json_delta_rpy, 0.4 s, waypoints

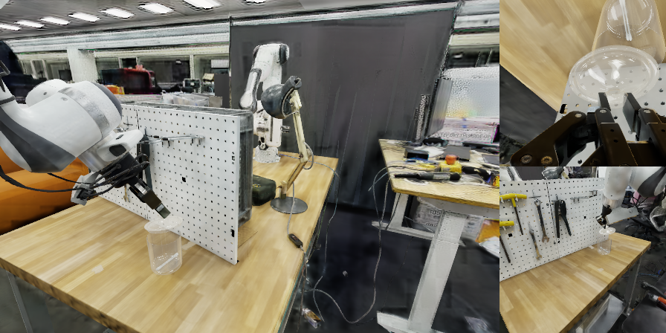R 516 -15 172, 41 -36 -84, 43 89 -17, 20. Camera 141 -476 473, 83 47 -31, 50 -87 2

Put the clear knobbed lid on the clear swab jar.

{"arm": {"position": {"x": -1.7, "y": -1.0, "z": -6.0}, "rotation": {"roll": 0.2, "pitch": -0.5, "yaw": 0.0}, "grip": 0.00}}
